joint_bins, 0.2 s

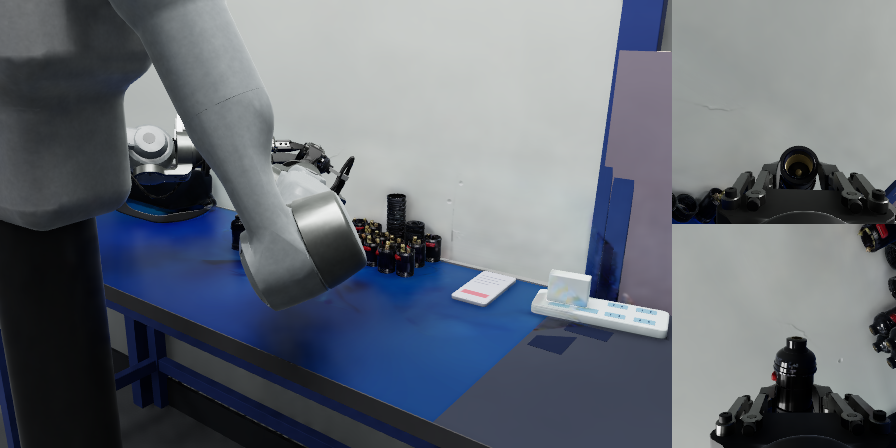R joints -57 62 -6 96 143 1 -10, 571 1 206, 85 52 2, -22 40 -89, 34. L joints 38 -46 26 -96 -82 -10 2, 558 19 216, 78 -63 -5, -46 -61 65, 39. Camera -461 -743 475, 79 52 -31, 55 -83 0

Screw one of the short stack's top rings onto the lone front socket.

128 128 128 128 128 128 128 58 123 128 132 142 143 121 151 76
